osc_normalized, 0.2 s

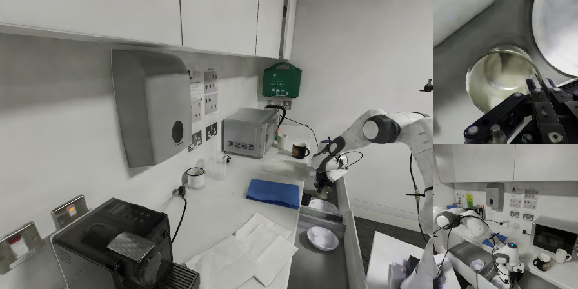R 464 -481 -140, -2 -9 -100, 26 96 -10, 5. Camera 223 785 601, 61 -71 -36, -76 -65 -1

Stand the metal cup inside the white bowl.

[0.001, -0.001, 0.098, 0.000, 0.000, 0.000, 0.99]
